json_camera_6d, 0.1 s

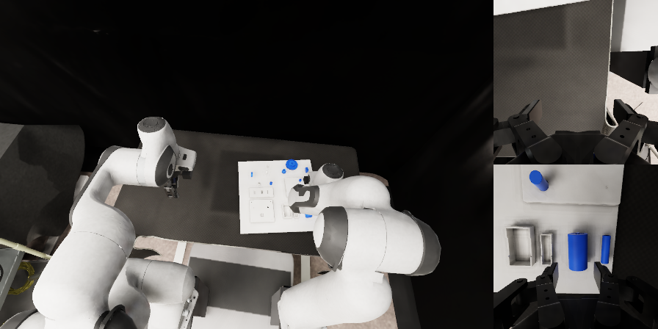R 283 192 1144, -2 52 85, 100 -6 6, 45. L -247 73 938, -1 54 84, -9 84 -54, 85. Camera 1156, 2 -53 -85
{"right": {"position": [0.283, 0.192, 1.144], "rotation": [-0.083, -0.851, 0.519, 0.996, -0.062, 0.058], "gripper": 0.045}, "left": {"position": [-0.247, 0.073, 0.938], "rotation": [0.996, 0.082, -0.042, -0.092, 0.836, -0.540], "gripper": 0.085}}

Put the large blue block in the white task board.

{"right": {"position": [0.285, 0.192, 1.158], "rotation": [-0.088, -0.847, 0.524, 0.996, -0.066, 0.061], "gripper": 0.045}, "left": {"position": [-0.247, 0.073, 0.938], "rotation": [0.996, 0.082, -0.042, -0.092, 0.836, -0.540], "gripper": 0.085}}
